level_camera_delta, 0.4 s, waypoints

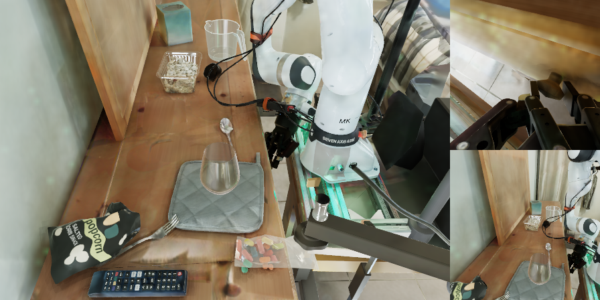R 146 737 767, -37 71 -60, -53 36 77, 31. Camera 610, 0 67 75, 100 0 0

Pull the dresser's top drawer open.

R524496504493510485469
